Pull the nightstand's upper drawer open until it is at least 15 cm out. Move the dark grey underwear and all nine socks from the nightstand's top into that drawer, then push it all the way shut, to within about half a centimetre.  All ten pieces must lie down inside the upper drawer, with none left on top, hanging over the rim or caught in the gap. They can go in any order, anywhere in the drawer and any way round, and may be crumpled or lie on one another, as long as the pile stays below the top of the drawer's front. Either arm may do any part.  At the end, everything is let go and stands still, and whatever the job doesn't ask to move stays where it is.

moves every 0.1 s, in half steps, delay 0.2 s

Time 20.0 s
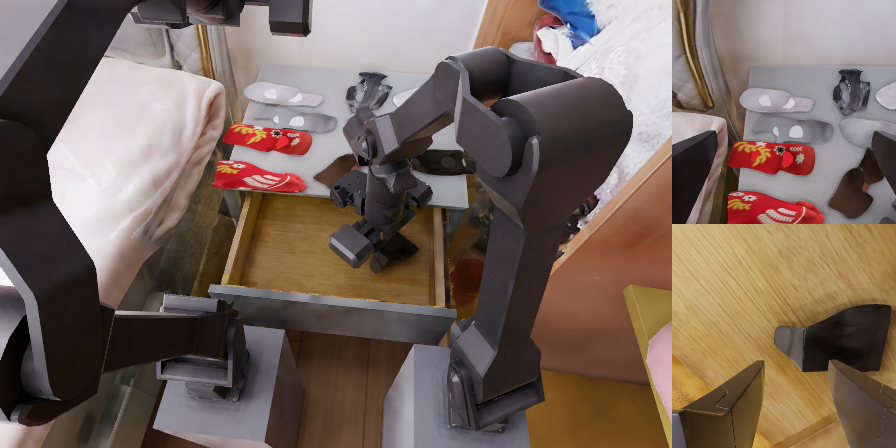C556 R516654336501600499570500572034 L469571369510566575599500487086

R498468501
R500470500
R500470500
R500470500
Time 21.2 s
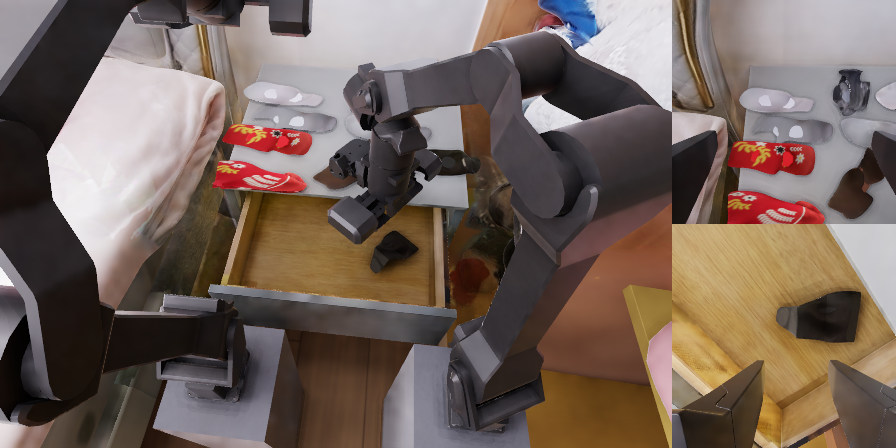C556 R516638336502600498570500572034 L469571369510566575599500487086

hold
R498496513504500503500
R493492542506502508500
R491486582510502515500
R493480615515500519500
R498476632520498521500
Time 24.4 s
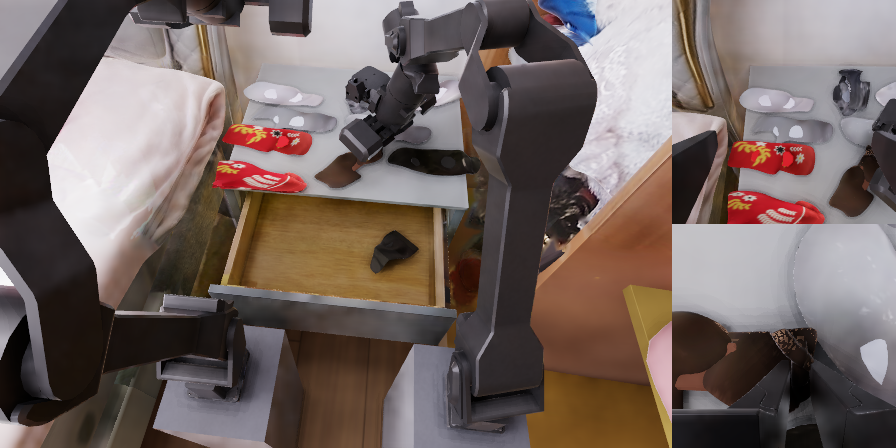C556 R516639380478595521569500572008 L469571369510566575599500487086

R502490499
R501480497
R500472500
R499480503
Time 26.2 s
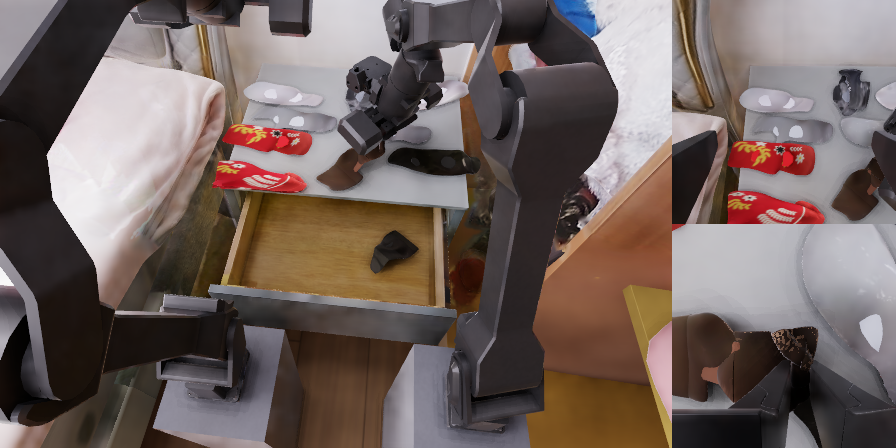C556 R516630374481596520575501566007 L469571369510566575599500487086

R506448400492542502493
R510454391494544501493
R512464390494544501493
R516474394495542503493
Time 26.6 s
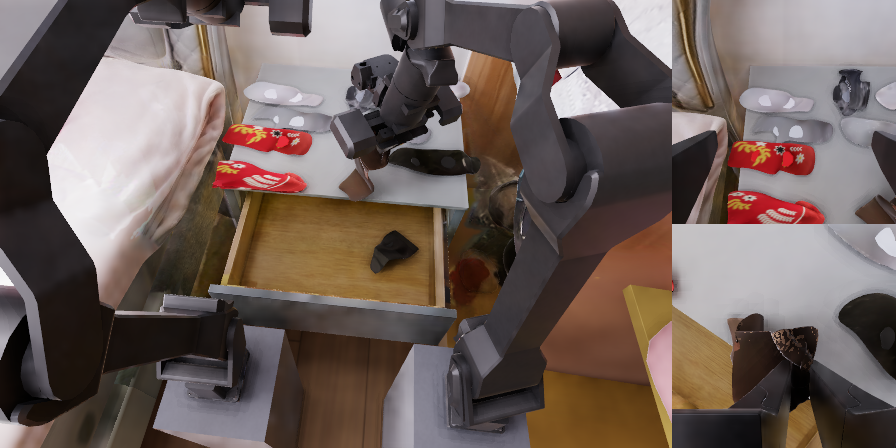C556 R516619356485597520590505544007 L469571369510566575599500487086

R520482401496540502493
R519490413498536501493
R518498427498530501493
R512500446498522501493
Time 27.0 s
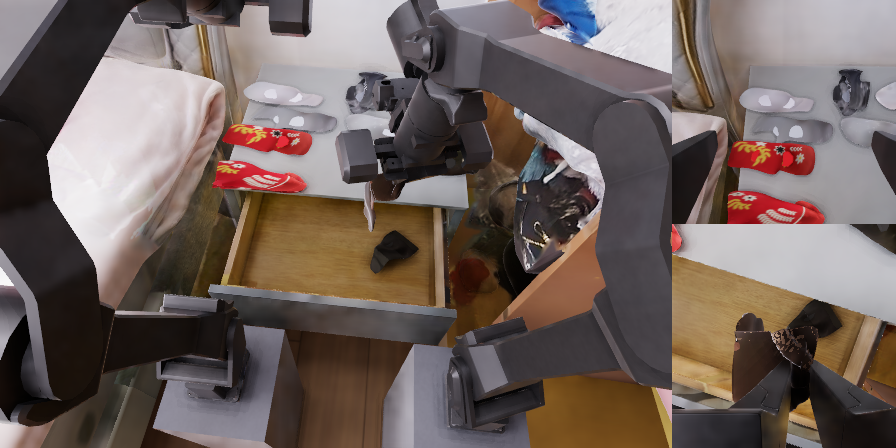C556 R520613336490597521598506517007 L469571369510566575599500487086

R508502468498514501493
R503500489
hold
hold
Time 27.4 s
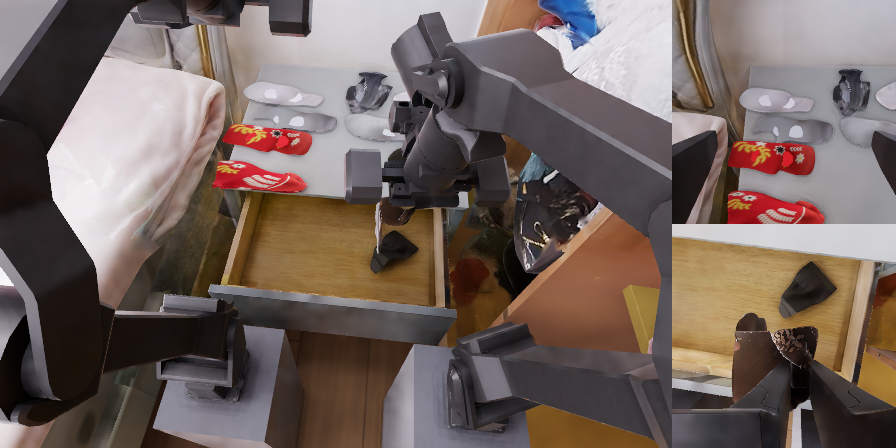C556 R522613326493597521600507502007 L469571369510566575599500487086

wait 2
R499512503499500498493
R496544509494502497493
R491584516486504496493
R492620511482508496493
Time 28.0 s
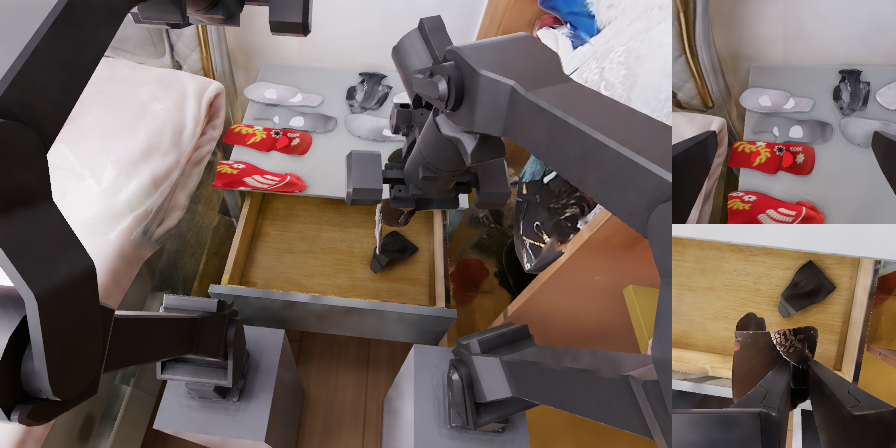C556 R522615326493598521600507502007 L469571369510566575599500487086

R495638498479508495493
R501640481478508493493
R505626470478508493493
R507598467484508495493
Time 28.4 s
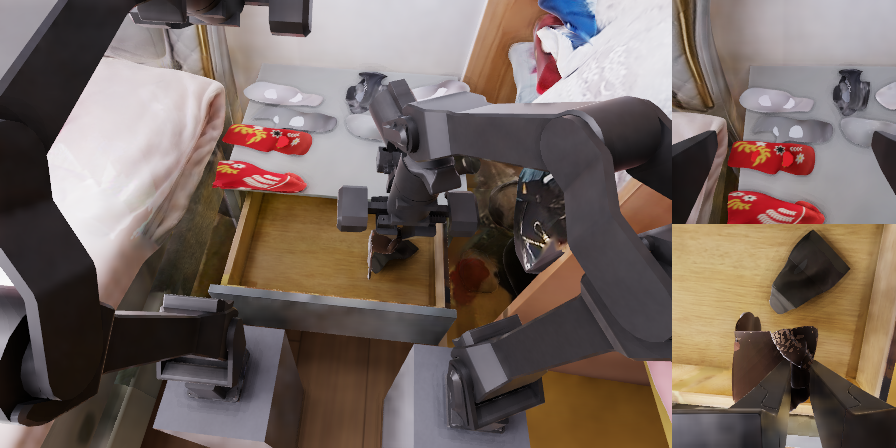C556 R521639327497600509600503497007 L469571369510566575599500487086

R507560474491504496493
R502524487
R501506497
hold
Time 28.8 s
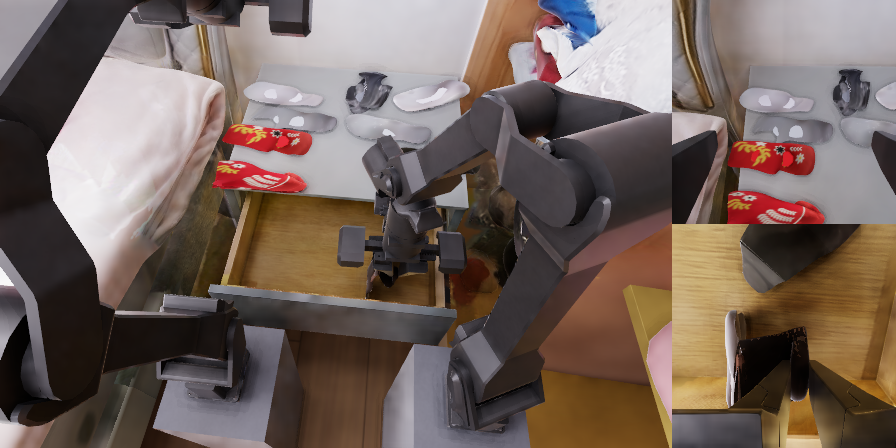C556 R522656322501600499600499493007 L469571369510566575599500487086

hold
hold
hold
hold
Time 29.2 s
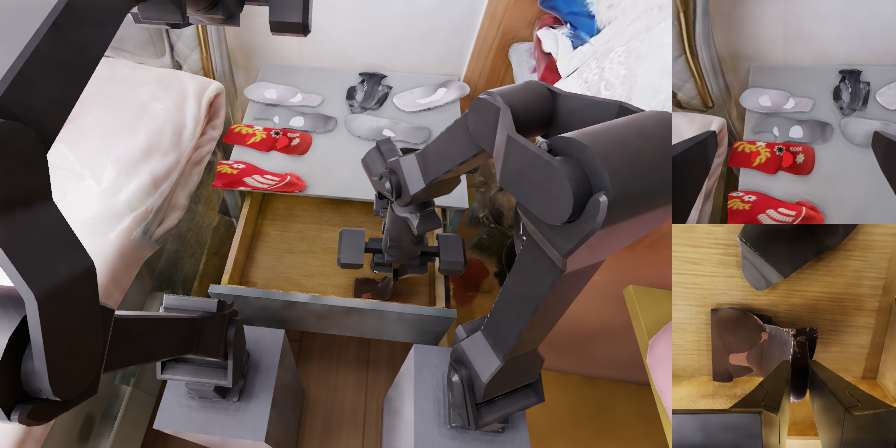C556 R522656321501600499600499493007 L469571369510566575599500487086

hold
R500500500500500500527
R500500500500500500527
R500500500500500500523
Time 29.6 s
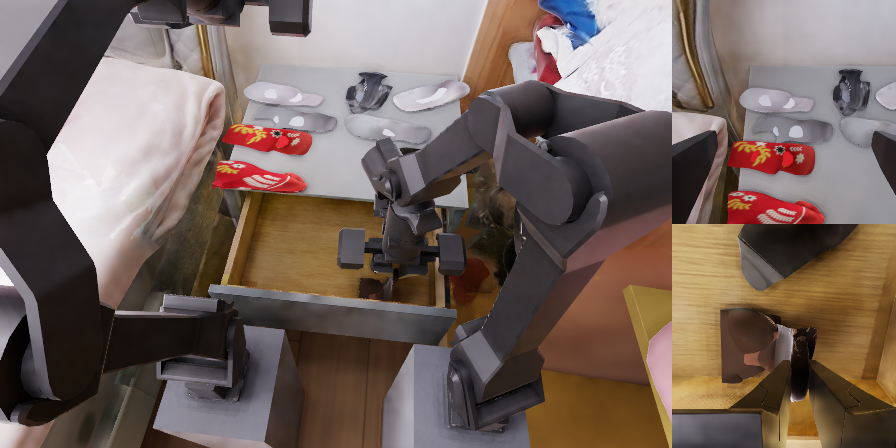C556 R522656321501600499600499493009 L469571369510566575599500487086

hold
hold
hold
hold
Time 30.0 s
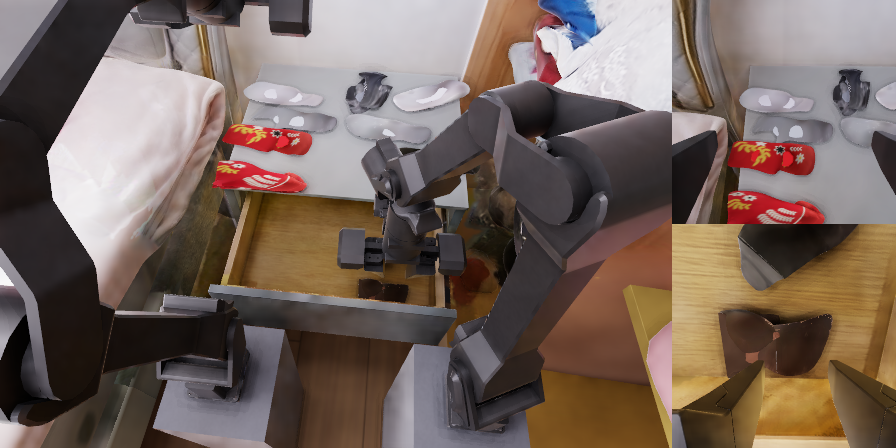C556 R522656321501600499600499493034 L469571369510566575599500487086

R500488500
R500478500
R498470505
R499470503
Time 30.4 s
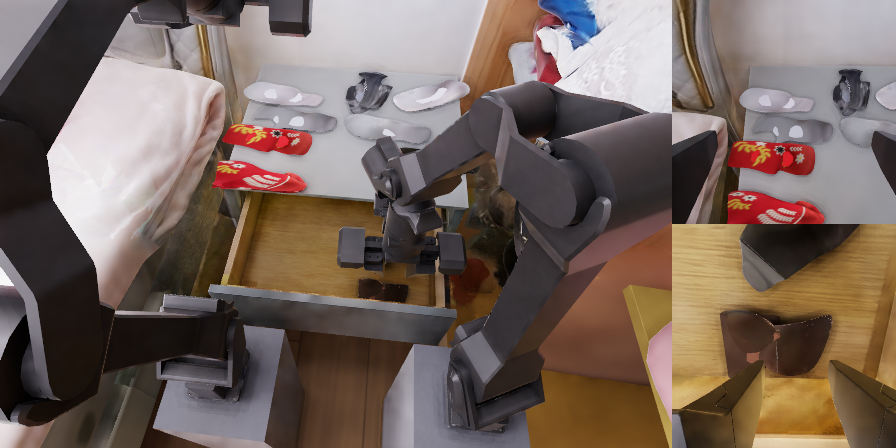C556 R522655322501600499600499493034 L469571369510566575599500487086

R499468503
R500470500
R499468503
R499470503
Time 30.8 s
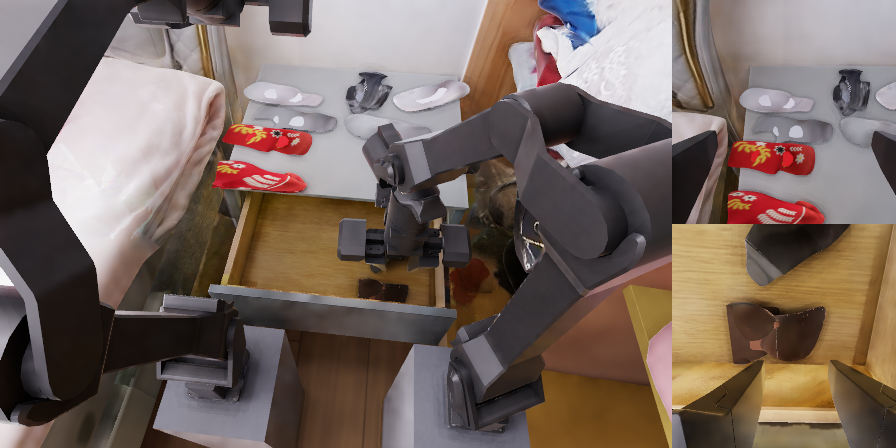C556 R522649321501600499600499493034 L469571369510566575599500487086

R499470503
R500472500
R499482503
R499494503
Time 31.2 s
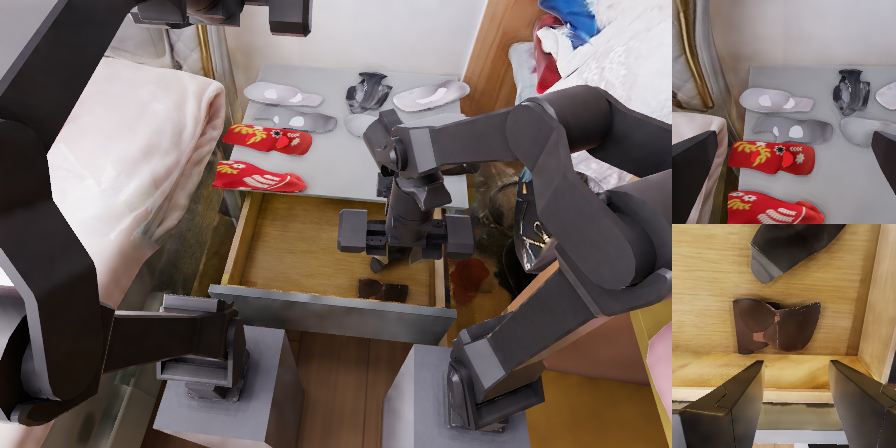C556 R522644321501600499600499493034 L469571369510566575599500487086

hold
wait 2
R499496514503500501500
R495488550510500502500
R493476599519500501500
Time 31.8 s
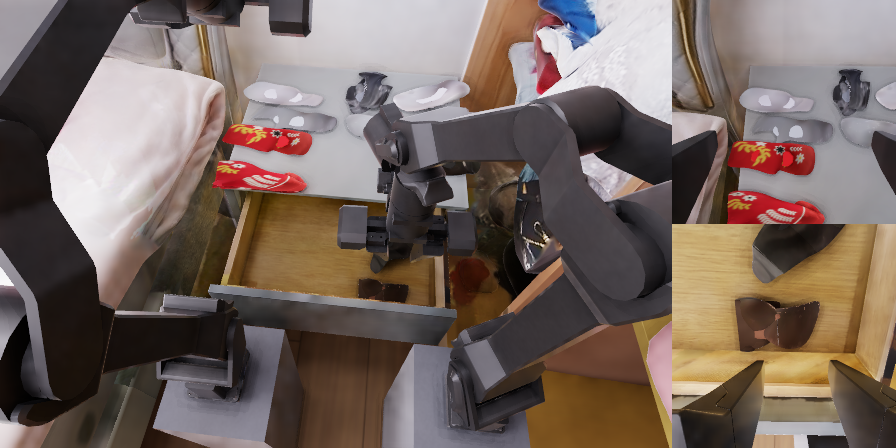C556 R522641322501600499600499493034 L469571369510566575599500487086

R493466637524500499500
R498462655529500498500
R505464658528500497500
R509468645526500498500
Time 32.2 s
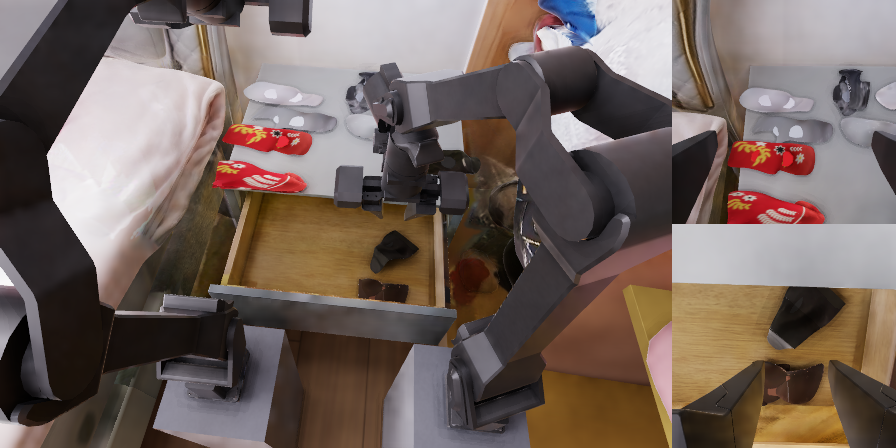C556 R521637343501599512600500492034 L469571369510566575599500487086

R512474616520500496500
R511484571514500497500
R504492529506500499500
R501498506
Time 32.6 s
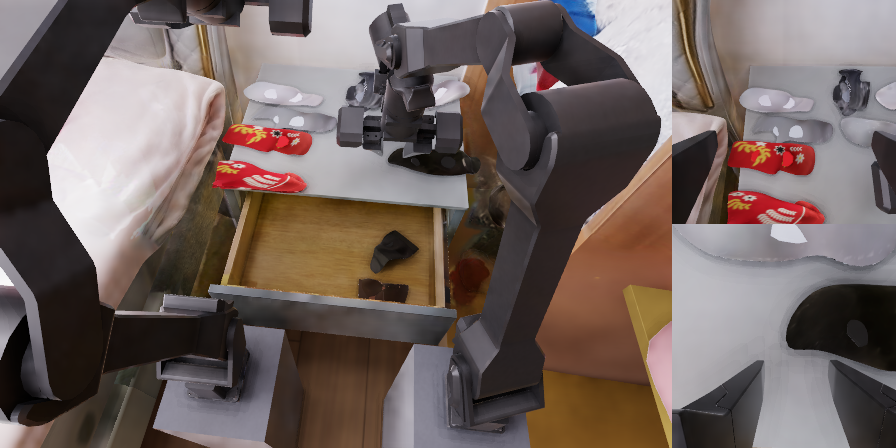C556 R522632369503596527600499492034 L469571369510566575599500487086

hold
hold
hold
R498510501
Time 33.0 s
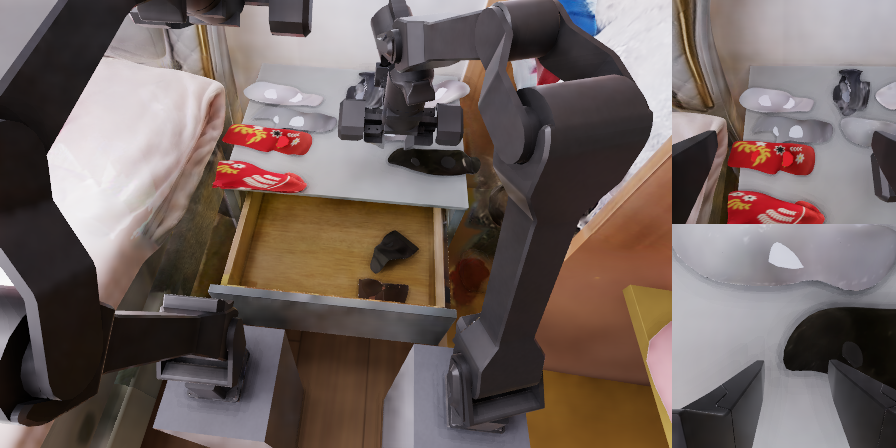C556 R523631371503596529600499492034 L469571369510566575599500487086

R500518504
R500524504
R502520504500498500500
R502518504
R501516502
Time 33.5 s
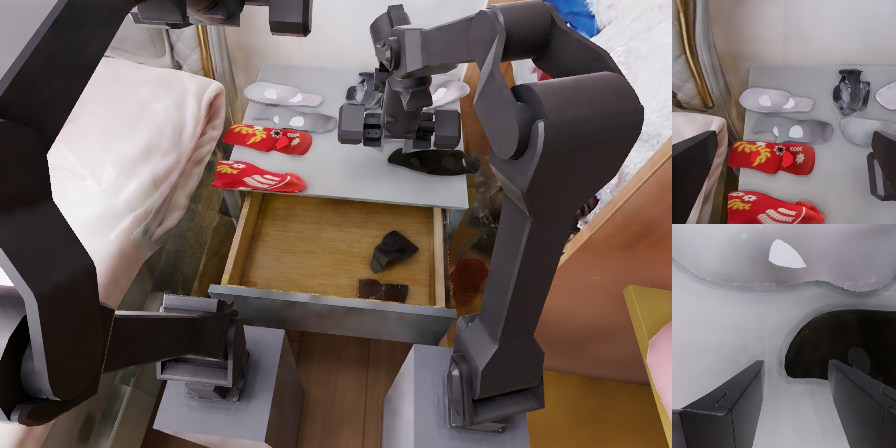C556 R523634372503596529600499492034 L469571369510566575599500487086

R501514502
R501512502
R499510503
R499510503
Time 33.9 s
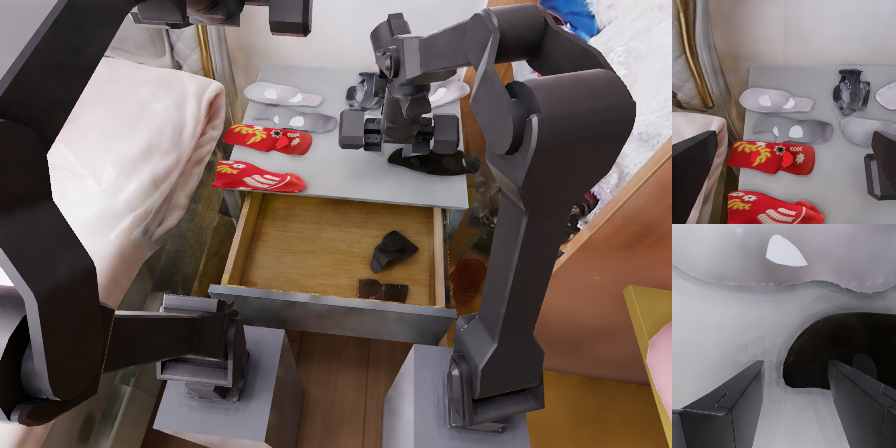C556 R523637372503596529600499493034 L469571369510566575599500487086

R501510502
R501506502500498500465
R500504500500498500465
R497502499500500500482
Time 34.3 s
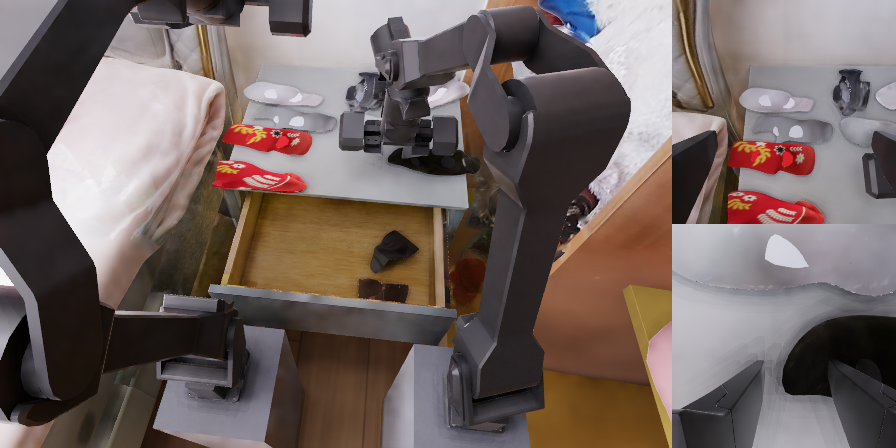C556 R523639373503596529600499493034 L469571369510566575599500487086

R500504496497500499492
R500504496497500499493
R501504497498500501493
R499490498
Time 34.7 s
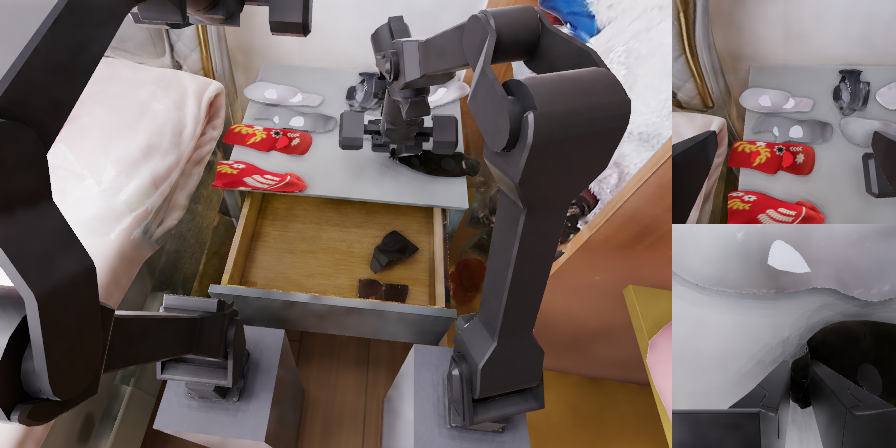C556 R523638373503595530600499494007 L469571369510566575599500487086

R499478498
R500472500
R501480502
R500490504
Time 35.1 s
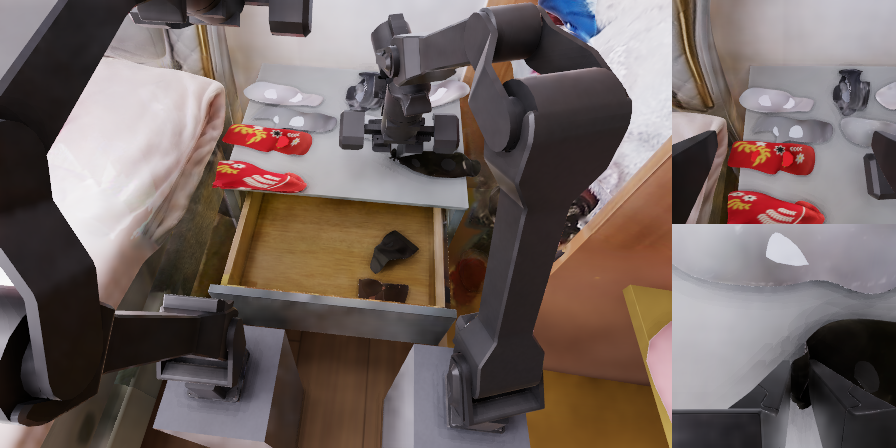C556 R523637372503596528600499494007 L469571369510566575599500487086

R499496503
R499496503
R499496503
R499496503
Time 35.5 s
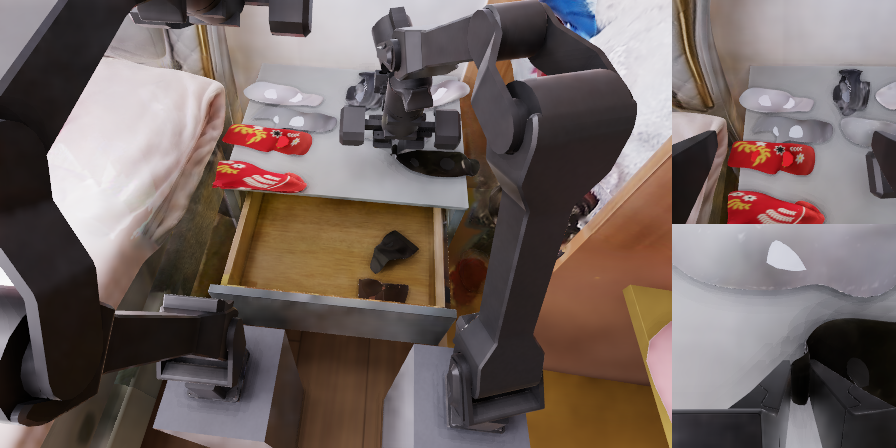C556 R523635372503596528600499494007 L469571369510566575599500487086

R499496503
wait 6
R497492490
R489468470499504503493
R476440442497508506493
R469422412494512510493
R473416390495514512493
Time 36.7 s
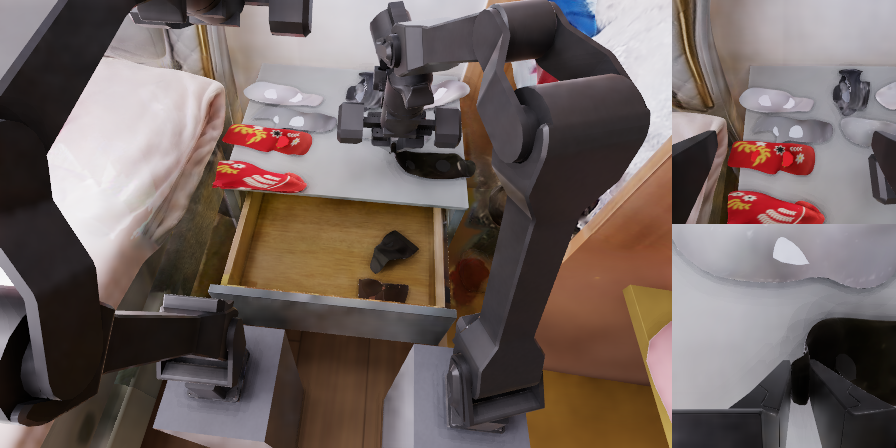C556 R522631369502596528600500492007 L469571369510566575599500487086

R477418376493516513493
R486428374492516511493
R491442385494514510493
R498462406495510507493
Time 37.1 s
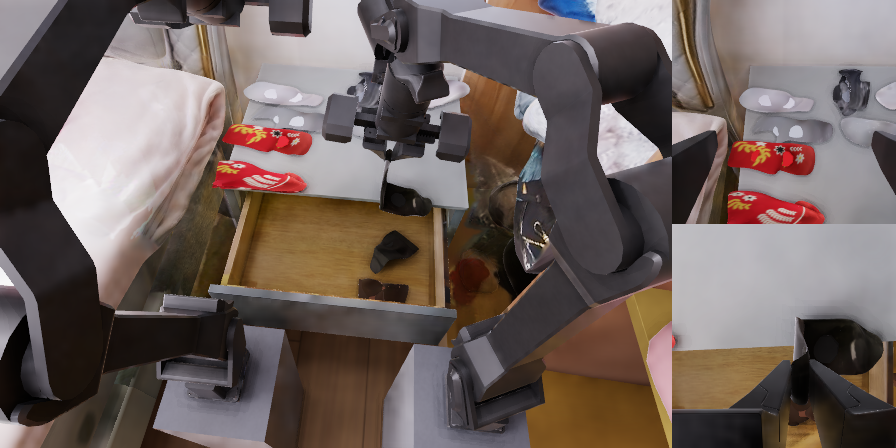C556 R516614347497597525598507482007 L469571369510566575599500487086

R501480443496506505493
R503492476
R502500495
hold
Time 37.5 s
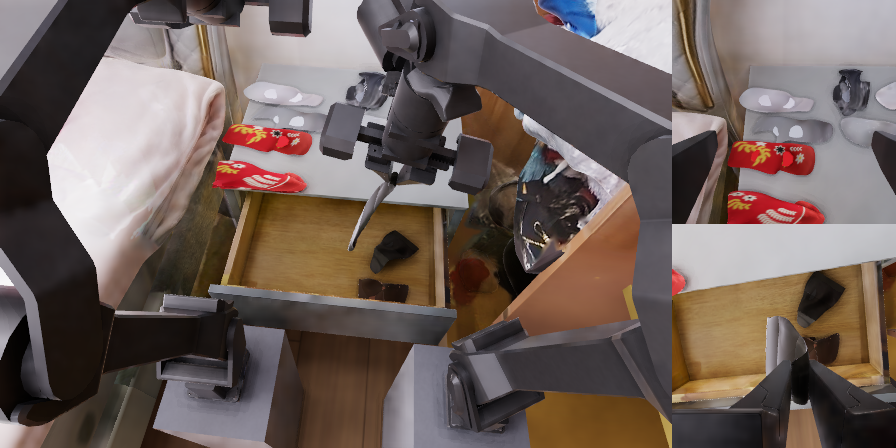C556 R516606332494597522596511476007 L469571369510566575599500487086

hold
hold
hold
hold
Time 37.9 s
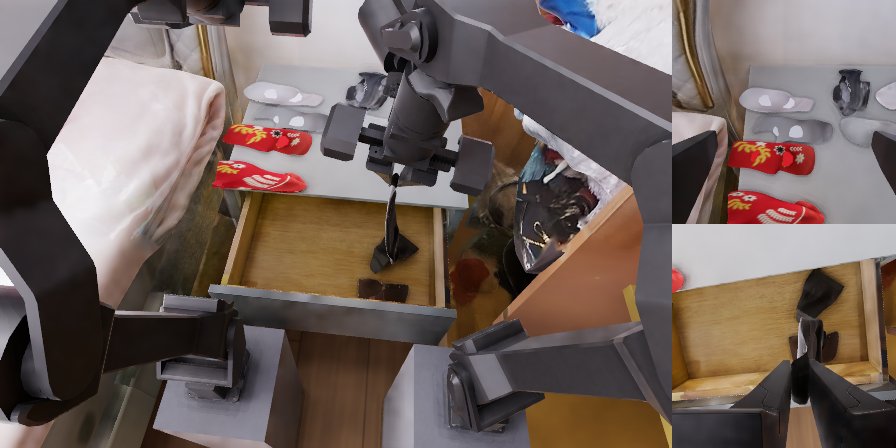C556 R516606331494597522596511476007 L469571369510566575599500487086

hold
hold
hold
hold
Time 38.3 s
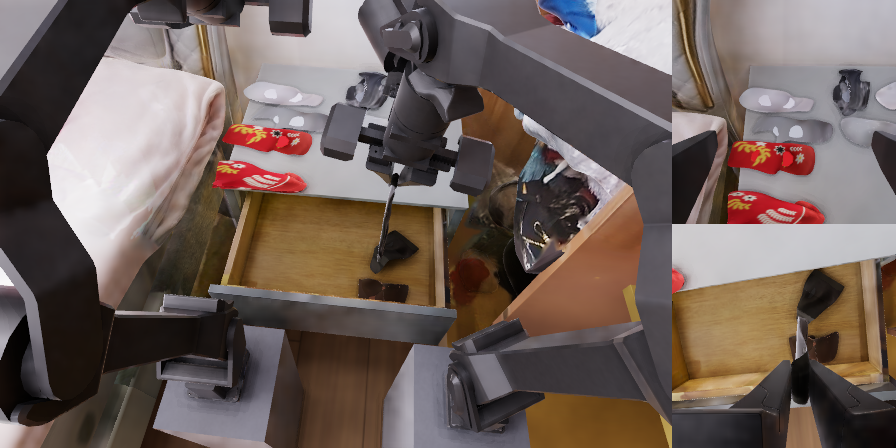C556 R516606331494597522596511476007 L469571369510566575599500487086

hold
hold
R499512507497500499493
R497546524492500498493
